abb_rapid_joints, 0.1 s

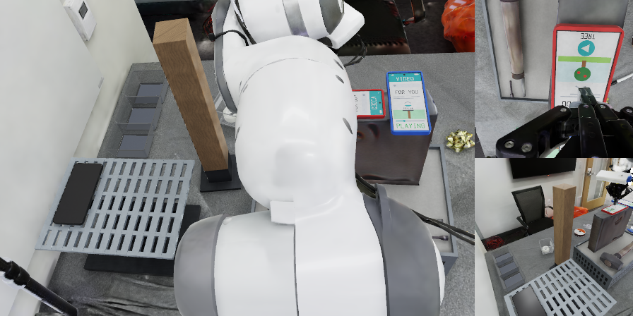R joints 32 9 -29 -99 -10 105 93, 602 -3 399, 0 -23 -97, 100 2 -1, 1. Camera -10 4 1066, 55 21 -81, 13 -98 -16
MoveAbsJ [32.0,8.6,-28.6,-98.8,-10.1,105.3,93.4], vmax, fine, tool0;
g_MoveTo 0.6;

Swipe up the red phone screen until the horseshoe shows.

MoveAbsJ [32.3,8.9,-28.4,-98.7,-10.0,105.5,94.1], vmax, fine, tool0;
g_MoveTo 0.3;
